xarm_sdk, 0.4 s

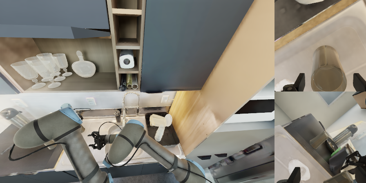R 447 396 166, 8 98 -17, 65 8 76, 87. L 644 586 106, 0 -1 -100, 87 -50 0, 78. Camera 51 4 1042, 78 -8 -62, -8 -100 3
right.set_servo_cartesian([447.2, 396.3, 165.9, 103.0, -39.2, 166.9])
right.set_gripper_position(846)
left.set_servo_cartesian([644.4, 585.8, 106.2, 179.9, 0.5, 60.0])
left.set_gripper_position(759)

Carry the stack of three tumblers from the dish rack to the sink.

right.set_servo_cartesian([447.2, 396.2, 165.4, 111.0, -61.0, 156.7])
right.set_gripper_position(843)
left.set_servo_cartesian([644.7, 585.9, 120.0, 179.8, 0.4, 60.0])
left.set_gripper_position(760)
